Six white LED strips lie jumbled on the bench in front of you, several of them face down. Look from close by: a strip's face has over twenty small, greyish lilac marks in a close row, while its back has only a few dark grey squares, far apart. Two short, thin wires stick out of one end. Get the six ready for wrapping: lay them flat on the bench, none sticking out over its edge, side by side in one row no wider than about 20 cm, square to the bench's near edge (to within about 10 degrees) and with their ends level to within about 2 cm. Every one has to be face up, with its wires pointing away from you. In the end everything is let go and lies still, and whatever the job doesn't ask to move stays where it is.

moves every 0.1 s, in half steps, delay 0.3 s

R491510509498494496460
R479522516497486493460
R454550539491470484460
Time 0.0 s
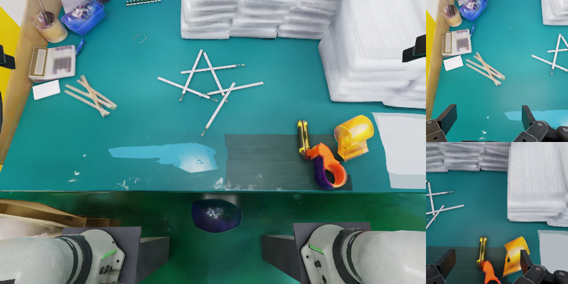C568 R595577322498588547600502500088e582531172 L398578319500589547600500502088e418530171

R439568554488458479460
R426580569486450478460
R427578571486448478468
R425576567486446478478
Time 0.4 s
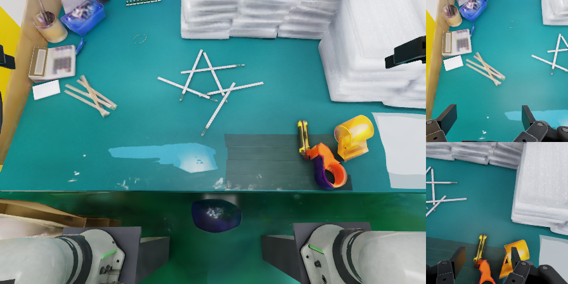C568 R589584326498590543598494517061e585524179 L398578319500589547600500502088e418530171

R423578568486446480487
R423580568485446482500
R425580571484444485500
R424578570485444487500
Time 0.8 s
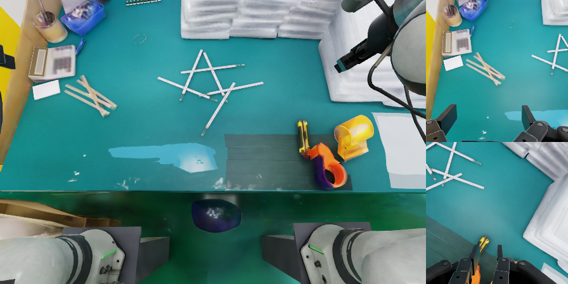C568 R573602339499595532582482555026e590509205 L398578319500589547600500502088e418530171

R424578570485444487500
R423580568484444490500
R421580569483444492500
R424580570484444494500
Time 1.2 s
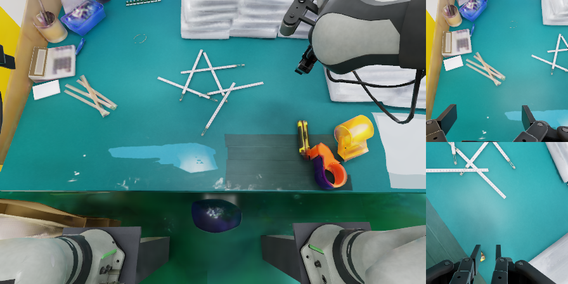C568 R556619352500598521549482585024e584503236 L398578319500589547600500502088e418530171

R421578569484442494500
R427574562485446496500
R432570557484452498500
R456558540489470500500
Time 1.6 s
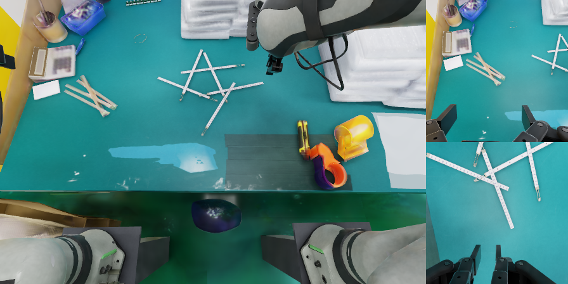C568 R540637366500600509507491599024e572510263 L398578319500589547600500502088e418530171

R476550524494484501500
R493552508498492501500
R496556502
R499546503
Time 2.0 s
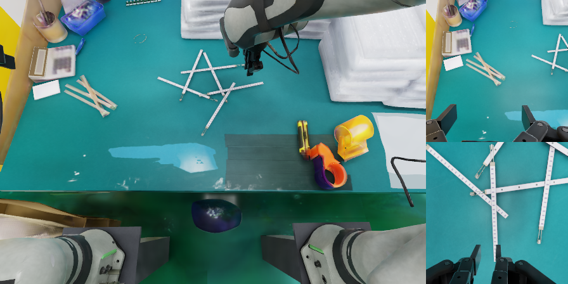C568 R529650375500600501479499598024e564521281 L398578319500589547600500502088e418530171

R499528503
R496506502
hold
hold
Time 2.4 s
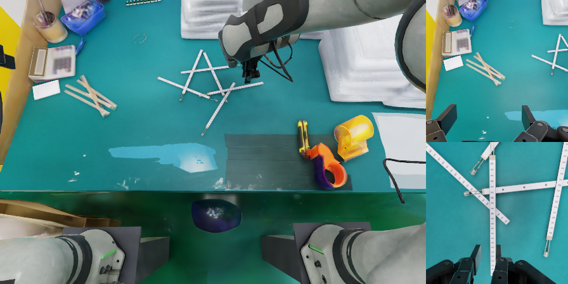C568 R528662376500600500476500597024e562526286 L398578319500589547600500502088e418530171

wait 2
R498520501
R496538502
R495550502
R495548504
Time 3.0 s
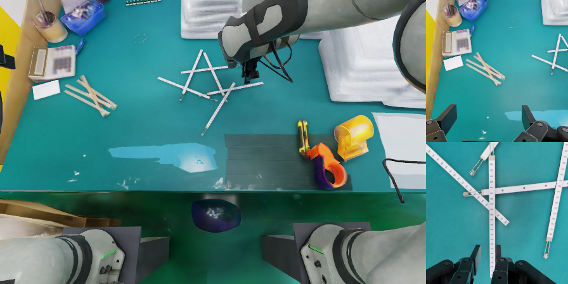C568 R528662376500600500476500597024e562527287 L398578319500589547600500502088e418530171

R499530503
R501520502
R500510500
R498506501
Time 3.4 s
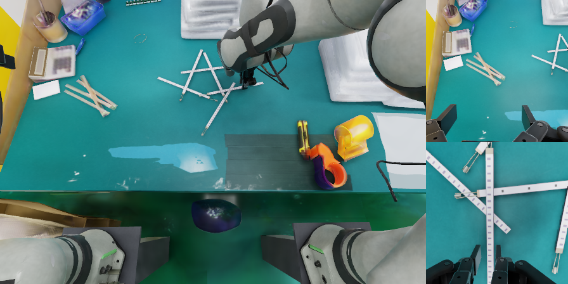C568 R527672376500600500476500597024e560531291 L398578319500589547600500502088e418530171

R498506501
R501504502
hold
hold
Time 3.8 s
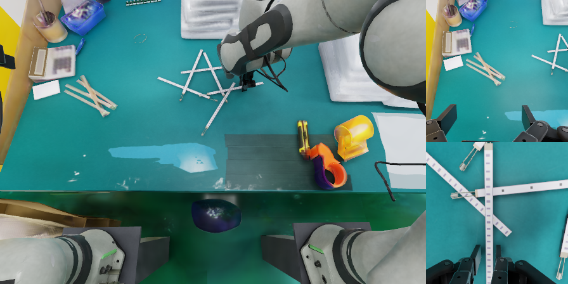C568 R527674376500600500476500597024e560532292 L398578319500589547600500502088e418530171

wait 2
R500500500500500500476 L509508511498510505460
R500500500500500500476 L520516520496522511460
R500500500500500500479 L546538547493546523460
R500500500500500500489 L561552567490564531460
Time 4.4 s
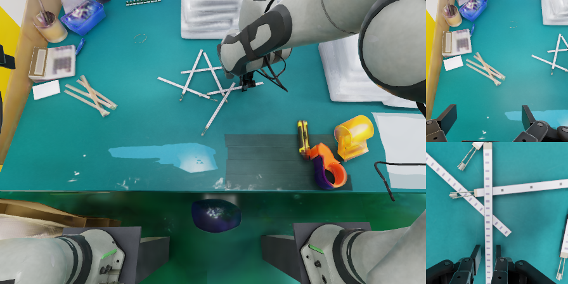C568 R527674376500600500476500597023e560533292 L398578320500589546600500500086e417529172

R500486500500500500491 L575564583489574534460
R500474500500500500491 L572562586487580534468
R512450497500512500491 L573562583488582532478
R525438491500524500491 L576562584487582530488
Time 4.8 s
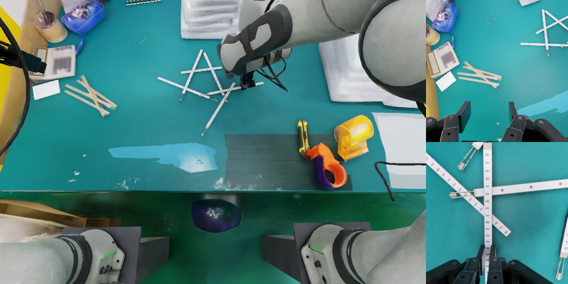C568 R527674376500600500476500597010e560532292 L408587329500591541591517462051e410519183

R560454482500550500491 L574564585488584527500
R584478477498574501491 L574562585488584527500
R605496474499588498491 L574562585487584525500
R604492477500594500491 L576564584487584524500
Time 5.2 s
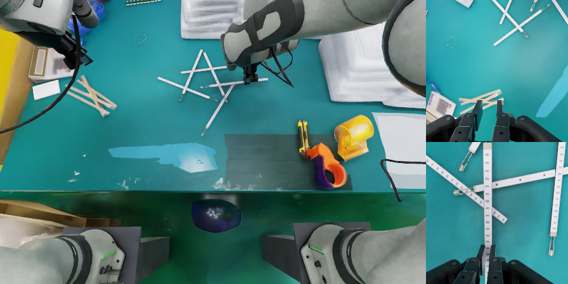C568 R531665376500600500491500600010e562527288 L425601346500595532545529415023e406506212

R604488473500596500491 L576564584487586519500
R605488474500596500491 L575564587488586517500
R605490474500596500491 L576562584487586515500
R603490475500596500491 L577562584487586515500
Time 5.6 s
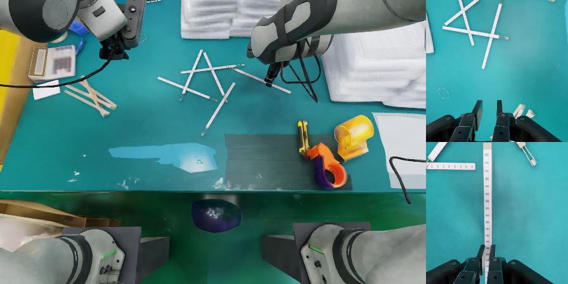C568 R553664372500600499555500583010e567522284 L441615363499597523479522405023e413504242

R590490477500584500491 L579562583485588511500
R577492481502570499491 L578564585485588511500
R541500488502542499491 L576564586485588507500
R518508492500518500491 L580562585485588507500
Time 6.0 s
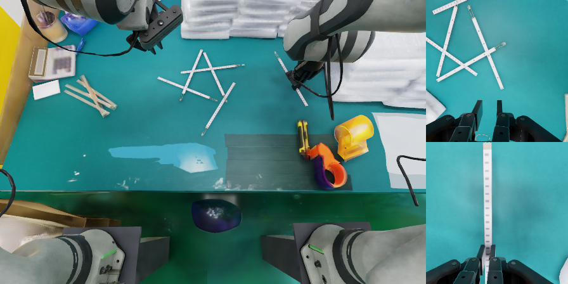C568 R576662367500600499597500526010e571518280 L457629380499599515422509438023e426512266

R497512499501508502491 L572558577486580504500
R499514503 L564554574488572503500
R498506501 L543550551491548500500e441600588
L521544537495530498500e431588571
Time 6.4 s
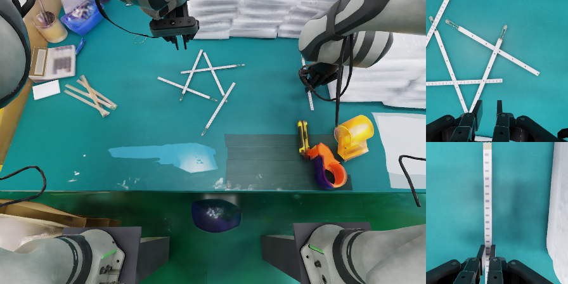C568 R585663365501600499600499499010e573518279 L473643396500600505400500499023e433530288

R498494501 L507552521499512498500
R497496499 L513560501
R497496499 L514542496
L499524503e480524514
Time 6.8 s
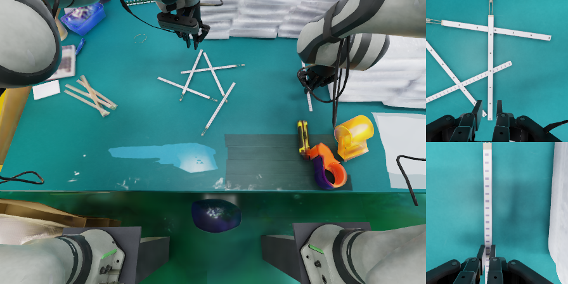C568 R585665365501600500600499498010e572519281 L479653405500600499404501530023e426548303

L494510505e474518512
L496504502
hold
L505498498
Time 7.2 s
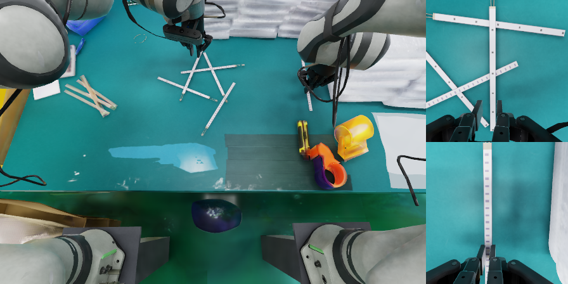C568 R585664365501600500600499498010e573518280 L481661405500600500405500530023e426553306

L500498500
hold
hold
hold
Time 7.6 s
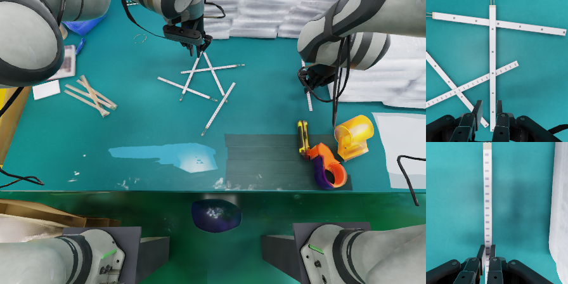C568 R584664365500600500600500498010e573518280 L481662405500600500405500530023e424554307

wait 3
R500516500 L500520500
R500530500 L500540500
R501542502 L501554502
R500542504 L500550504e485540516
R498528505 L498532505e480534514
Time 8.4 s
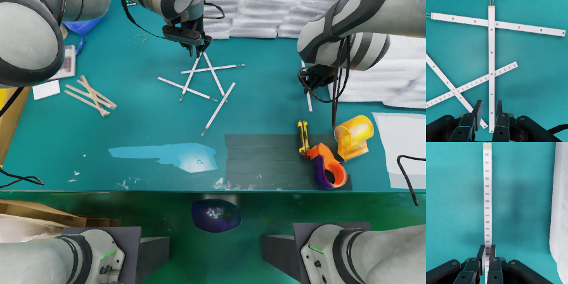C568 R585666364500600500600500498010e572519281 L481663405500600499405500530023e423555307

R500520504 L498520505
R500512504 L499512503
R500508504 L505508502
R499506503 L503506503e487516506
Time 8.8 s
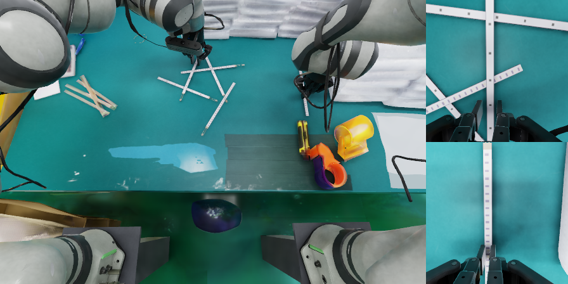C568 R585673364501600500600499498010e571522285 L481672405500600500405500530023e422561309

R499506503 L498506505e482520508
R501506502 L499504503
R499504503
R499502503
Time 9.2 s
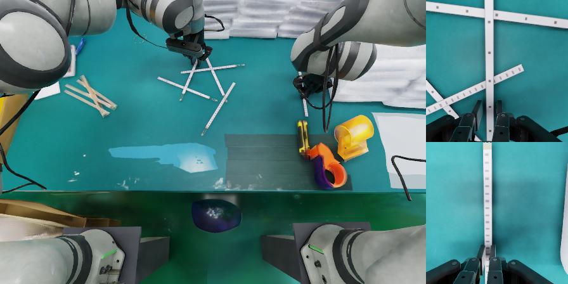C568 R585674365500600500600500498010e571523286 L481674405500600500405500530023e421563310

hold
hold
hold
hold
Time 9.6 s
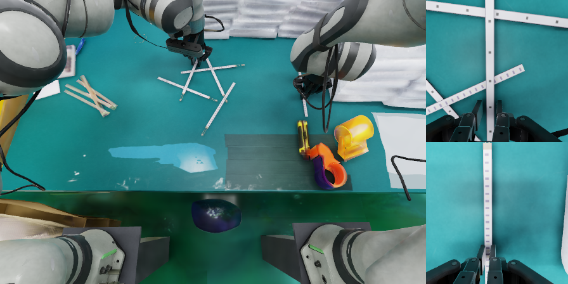C568 R584674365500600500600500498010e571523286 L481674405500600500405500530023e419564310

hold
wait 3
R500500500500500500523 L500500500500500500476
R500500500500500500523 L500500500500500500476
R500486500500500500522 L500498500500500500479
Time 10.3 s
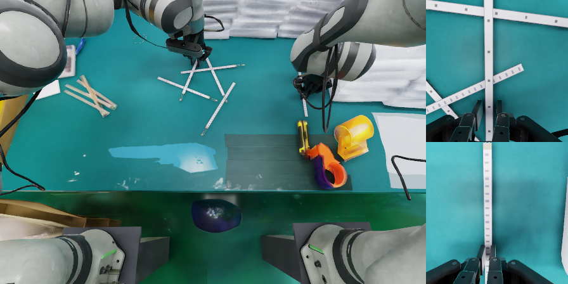C568 R584674365500600500600500498010e572523287 L481674405500600500405500530023e419564310

R500472500500498500513 L500498500500500500489
R487438495500494509500 L499486498500500500490e483504501
R477416488498490516500 L497472499500500500490e478498501
R452400482503476536500 L502444490499492494490
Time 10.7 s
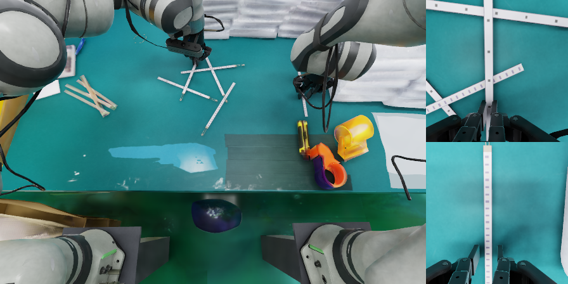C568 R585673365500600500600500498031e572522285 L481674405500600500405500530010e419564310

R435402477505466550500 L508428479498486490490
R422398474510464561500 L523418448496466477490
R420394475515464561500 L531420429493448466490
R418390478522466563500 L534422410487440457490
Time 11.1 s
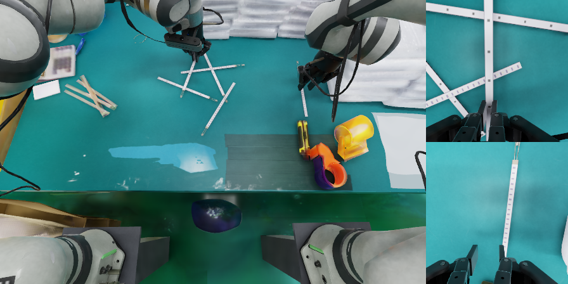C568 R577656363483599500598517511033e578515275 L482666405503600500404503526010e414561310

R419390475524466562500 L533418404482436455490
R420392475528470562500 L539412406478438455490
R419388475530472561500 L539414403473440455490
R420390475534478559500 L539416406464442455490
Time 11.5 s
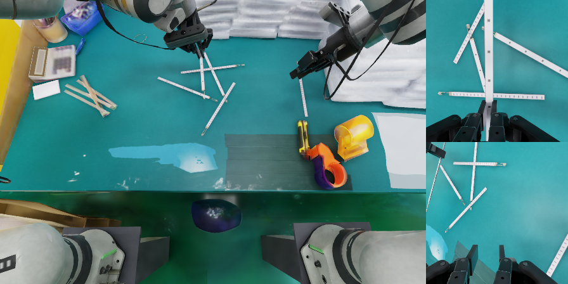C568 R560634359442581501575553540033e584509264 L489649391528596499405528486010e401546302

R420390475536480560500 L538414408460444456490
R423390476539486561500 L538412408456448456490
R423390476539488561500 L539412408453450455490
R435410479534494551500 L538414408449456455490
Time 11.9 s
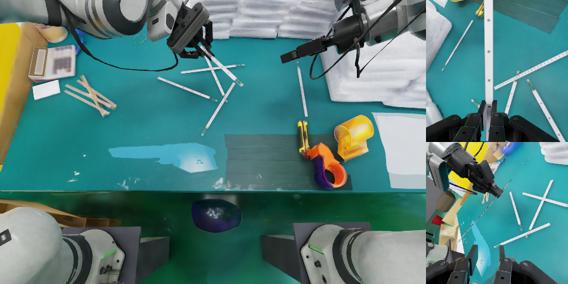C568 R545613355415552501541566562033e586507260 L497632375555583499430545445010e387535292

R448428482529496540500 L538416410444458455490
R461462491517500523500 L534426421441464457490
R465482496508500512500 L530436430441468457490
R471498498 L518462457436474456490
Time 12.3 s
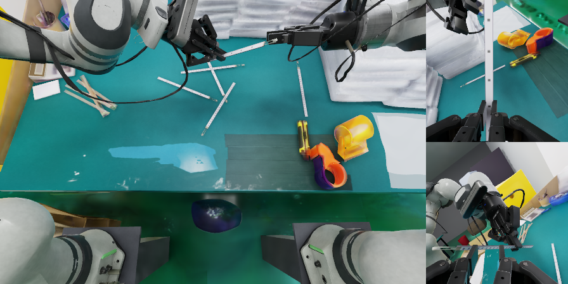C568 R529590350400508502506555584033e586507259 L506610355582557498476531408010e371537282

R477498497 L508482479434478455490
R491498500 L502500495436486456490
R497498499 L501504497441492461490
L501506497457496473490
